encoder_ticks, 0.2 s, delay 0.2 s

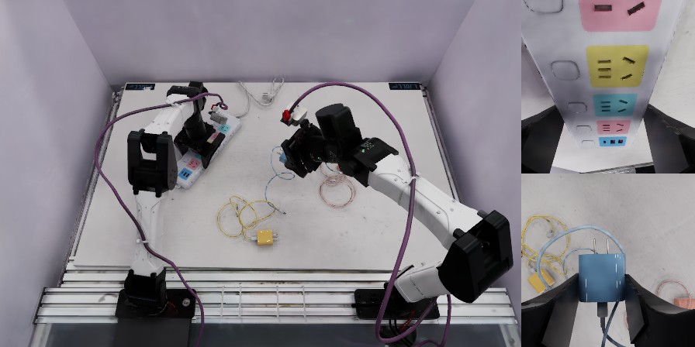R joints 34 81 69 -26 -15 -12, 311 -46 226, 48 65 -59, 81 -59 1, 43. L joints -8 142 124 -72 2 23, 443 247 26, -1 -3 -100, -53 -85 3, 82. Camera -179 11 962, 52 3 -86, 1 -100 -3
2438,2975,2837,1757,1875,1915,43,1953,3664,3457,1227,2068,2315,82

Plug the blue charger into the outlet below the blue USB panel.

2438,2975,2837,1757,1875,1915,0,1952,3667,3462,1221,2065,2317,83
